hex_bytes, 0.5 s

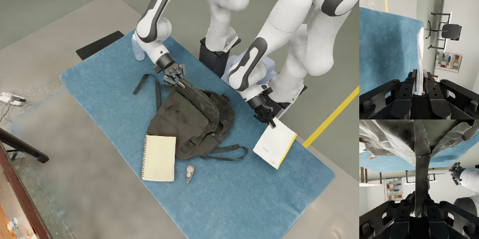R 17 881 644, 63 32 -71, 77 -9 64, 10. L 434 979 479, 52 34 -78, 28 -94 -22, 9. Camera 1093, 0 89 46, 100 0 0

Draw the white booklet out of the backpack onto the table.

800800800800800800FFF8746869C891B800781FFF
